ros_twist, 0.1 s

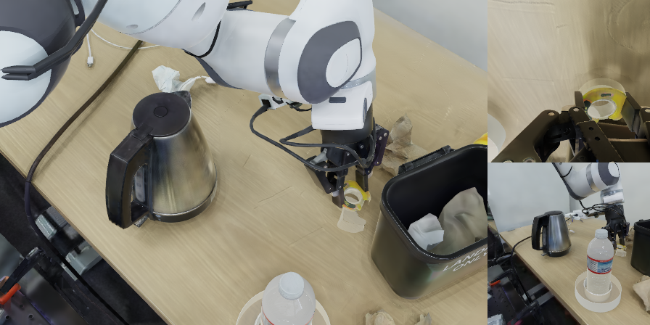R 570 -206 44, -12 -32 -94, 97 -25 -4, 42. Camera 111 -408 792, 43 39 -82, 68 -74 0

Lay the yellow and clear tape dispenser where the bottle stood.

twist: {linear: {x: 0.060, y: 0.092, z: 0.024}, angular: {x: 0.10, y: -0.17, z: 1.11}}
gripper: {position: 0.003}
